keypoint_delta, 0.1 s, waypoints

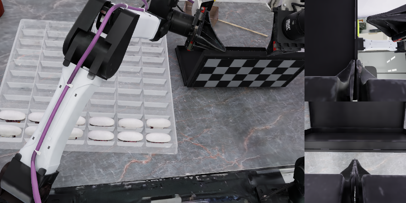R 372 506 615, -10 78 62, 99 1 15, 0. L 262 541 640, 96 5 -27, 2 -99 -13, 4. Camera 713, 12 77 63, 99 -16 0

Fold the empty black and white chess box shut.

R498512507502501500502501500 L493507522499492503499483495
